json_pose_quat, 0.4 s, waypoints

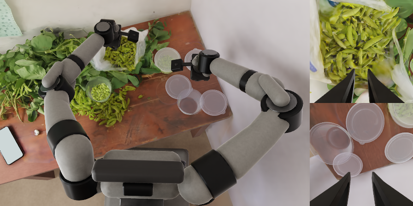R 403 -195 175, 1 -1 -100, 100 -2 1, 33. L 560 155 111, -2 0 -100, -100 5 2, 20. Camera -27 -28 1186, 29 0 -96, 3 -100 1
{"right": {"position": [0.403, -0.195, 0.175], "rotation": [0.009, 0.714, 0.700, -0.001], "gripper": 0.033}, "left": {"position": [0.560, 0.155, 0.111], "rotation": [0.004, 0.691, -0.723, -0.007], "gripper": 0.020}}

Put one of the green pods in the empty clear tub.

{"right": {"position": [0.547, -0.204, 0.124], "rotation": [0.006, 0.709, 0.705, 0.001], "gripper": 0.034}, "left": {"position": [0.563, 0.155, 0.094], "rotation": [-0.002, 0.696, -0.718, -0.003]}}
